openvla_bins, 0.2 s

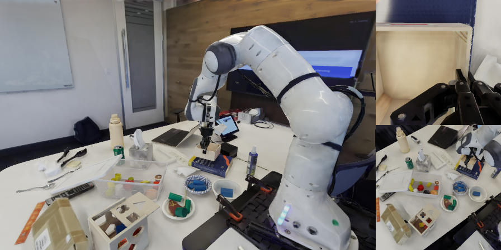R 104 163 1142, -4 95 31, -43 26 -86, 6. Camera 650, 3 -94 -33

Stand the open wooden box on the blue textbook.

128 132 129 128 128 128 0
